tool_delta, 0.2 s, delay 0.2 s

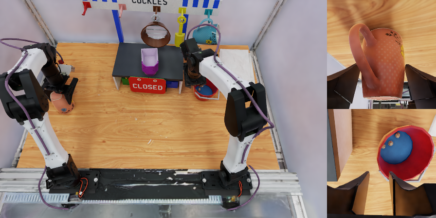R 155 752 511, 13 91 40, 98 -16 5, 35. L -456 795 453, -2 99 -11, 99 0 -17, 84. Camera 855, 1 89 46, 100 -2 0

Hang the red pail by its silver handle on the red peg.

R506498519505515495487 L500501500500500500473
